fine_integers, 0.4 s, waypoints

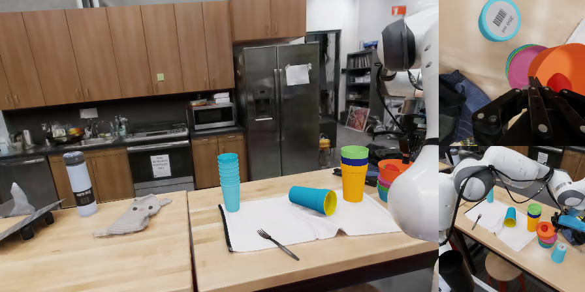R 453 -415 145, -5 23 -97, -26 94 23, 3. Camera -207 435 494, 94 -23 -25, -27 -96 -10
45323,-41455,14509,4130,-30730,-3653,329

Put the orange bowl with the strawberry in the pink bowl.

46571,-43114,14498,4030,-30577,-3830,0
